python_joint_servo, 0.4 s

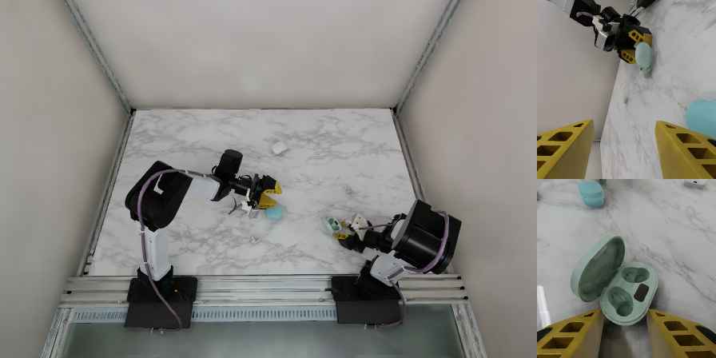R joints -34 87 13 -18 -61 -97, 188 -255 14, 48 72 -50, 85 -52 6, 38. L joints -30 114 53 23 69 109, 267 -41 104, -24 -95 -22, -24 27 -93, 52. Camera -167 -6 951, 51 -1 -86, -1 -100 1
right.servo_j([-0.585, 1.519, 0.228, -0.319, -1.063, -1.692])
right.gripper.move(0.038)
left.servo_j([-0.521, 1.988, 0.923, 0.400, 1.200, 1.903])
left.gripper.move(0.052)

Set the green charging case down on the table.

right.servo_j([-0.584, 1.518, 0.202, -0.314, -1.063, -1.699])
right.gripper.move(0.035)
left.servo_j([-0.521, 1.988, 0.923, 0.402, 1.200, 1.903])
left.gripper.move(0.051)
